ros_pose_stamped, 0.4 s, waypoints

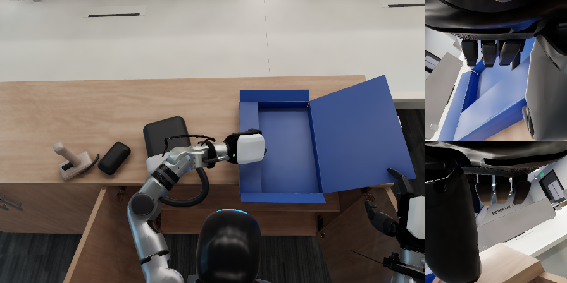R 304 -349 996, 77 32 -55, -63 31 -71, 91, tips 0 -75 196, 1 -179 207, 12 -114 113, 30 -118 109, 54 -128 112. L 433 -8 914, 59 -7 -81, 5 -99 13, 59, tips -13 82 195, -13 146 202, -9 106 114, 9 110 112, 30 124 107. Camera 3 -3 1751, 46 11 -88, 13 -99 -6
right_pose: {position: {x: 0.3037, y: -0.3493, z: 0.9959}, orientation: {x: -0.571, y: 0.670, z: -0.146, w: 0.452}}
right_gripper: {position: 0.0908}
right_thumb: {thumb_x: 0.0002, thumb_y: -0.0751, thumb_z: 0.1960}
right_index: {index_x: 0.0010, index_y: -0.1791, index_z: 0.2072}
right_middle: {middle_x: 0.0121, middle_y: -0.1140, middle_z: 0.1133}
right_ring: {ring_x: 0.0302, ring_y: -0.1183, ring_z: 0.1090}
right_little: {little_x: 0.0542, little_y: -0.1280, little_z: 0.1119}
left_pose: {position: {x: 0.4327, y: -0.0081, z: 0.9138}, orientation: {x: 0.949, y: 0.044, z: 0.307, w: 0.053}}
left_gripper: {position: 0.0595}
left_thumb: {thumb_x: -0.0125, thumb_y: 0.0821, thumb_z: 0.1955}
left_index: {index_x: -0.0130, index_y: 0.1465, index_z: 0.2024}
left_middle: {middle_x: -0.0091, middle_y: 0.1063, middle_z: 0.1138}
left_ring: {ring_x: 0.0091, ring_y: 0.1104, ring_z: 0.1116}
left_little: {little_x: 0.0298, little_y: 0.1243, little_z: 0.1074}

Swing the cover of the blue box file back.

right_pose: {position: {x: 0.2887, y: -0.3429, z: 0.9811}, orientation: {x: -0.570, y: 0.662, z: -0.148, w: 0.464}}
right_gripper: {position: 0.0895}
right_thumb: {thumb_x: 0.0003, thumb_y: -0.0746, thumb_z: 0.1960}
right_index: {index_x: 0.0009, index_y: -0.1793, index_z: 0.2072}
left_pose: {position: {x: 0.4396, y: 0.0045, z: 0.9154}, orientation: {x: 0.952, y: 0.023, z: 0.299, w: 0.067}}
left_gripper: {position: 0.0441}
left_thumb: {thumb_x: -0.0124, thumb_y: 0.0814, thumb_z: 0.1958}
left_index: {index_x: -0.0130, index_y: 0.1460, index_z: 0.2023}
